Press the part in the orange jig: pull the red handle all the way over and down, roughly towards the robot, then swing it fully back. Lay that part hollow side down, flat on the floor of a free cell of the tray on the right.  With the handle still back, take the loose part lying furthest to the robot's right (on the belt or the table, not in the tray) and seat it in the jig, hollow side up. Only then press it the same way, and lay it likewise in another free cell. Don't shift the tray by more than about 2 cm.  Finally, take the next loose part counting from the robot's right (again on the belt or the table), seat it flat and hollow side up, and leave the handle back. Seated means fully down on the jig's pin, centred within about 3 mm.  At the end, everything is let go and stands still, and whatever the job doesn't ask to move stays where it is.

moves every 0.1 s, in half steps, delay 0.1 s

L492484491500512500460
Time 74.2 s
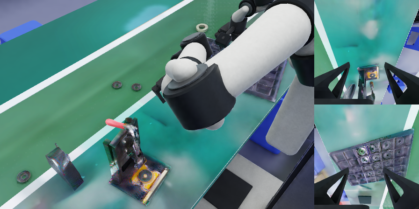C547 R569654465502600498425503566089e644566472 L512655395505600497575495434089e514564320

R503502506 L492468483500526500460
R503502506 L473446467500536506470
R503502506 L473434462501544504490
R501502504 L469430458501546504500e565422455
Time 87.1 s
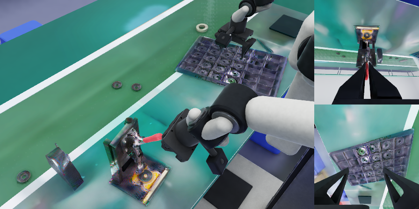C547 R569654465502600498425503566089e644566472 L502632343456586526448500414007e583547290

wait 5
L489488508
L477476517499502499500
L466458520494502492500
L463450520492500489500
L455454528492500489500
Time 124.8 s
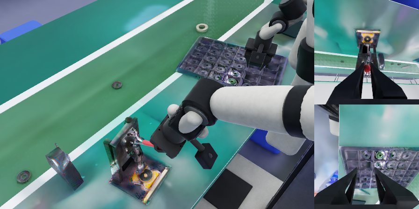C547 R589661452499600499409499541044e654552462 L499640347465591521449500414015e564539294

L490534504501500504500
L492518503
L496508501
hold
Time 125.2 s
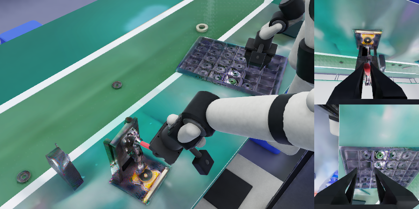C547 R589661452499600499409499541044e654552462 L498644348464591522449501414015e560540295

hold
hold
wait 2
L497504500501502504500
L496506501503500508500
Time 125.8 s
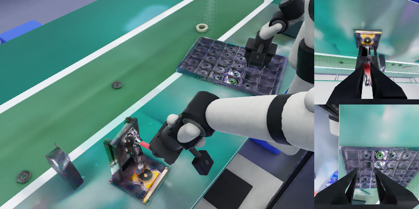C547 R589661452499600499409499541044e654552462 L497645348462590522449500414016e560540295

L494504500503500506500
L496504501504500504500
L496508501504500507500
L500500500500500500500
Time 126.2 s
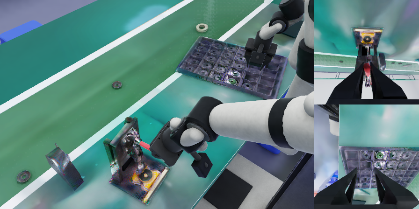C547 R589661452499600499409499541044e654552462 L497646348458588524449499414016e560540295

L500500500500500500500
hold
hold
hold
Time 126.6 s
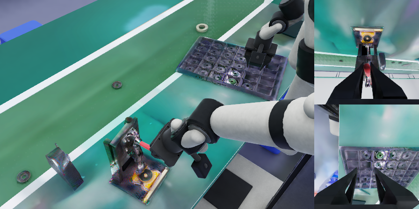C547 R589661452499600499409499541044e654552462 L497646348458588524449499414016e560540295

hold
L506488497
L508478494
L513462493
L513450493
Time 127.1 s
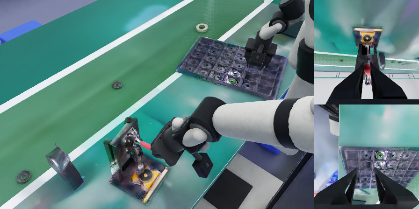C547 R589661452499600499409499541044e654552462 L498643348458588523449499414016e564540294

L506442497
L497442500
L487442507e527514487
L479444513e516516487
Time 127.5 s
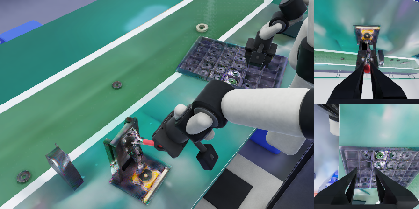C547 R589661452499600499409499541044e654552462 L498633347460589523449499414015e570540293

L476452516
L476464516
L483478511
L490486507
